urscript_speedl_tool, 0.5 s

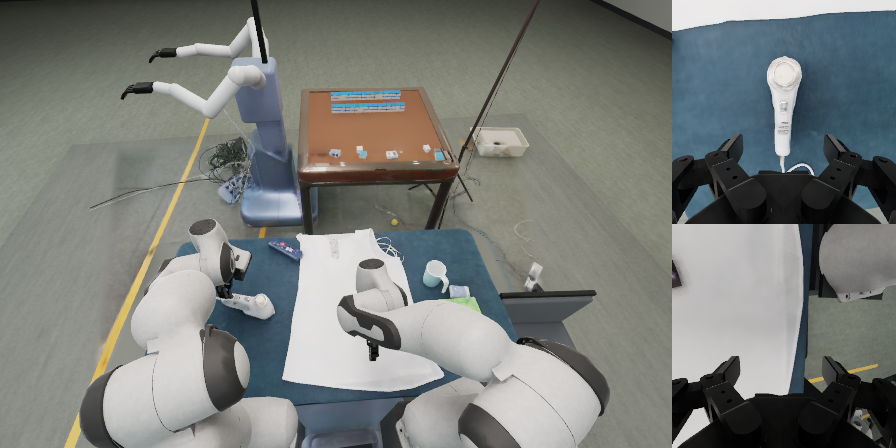R 106 1011 302, 4 92 -40, 7 -40 -91, 85. L -357 954 496, 0 100 0, -15 0 -99, 85. Camera 1155, 0 78 63, 100 0 0

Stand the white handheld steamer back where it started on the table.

halt
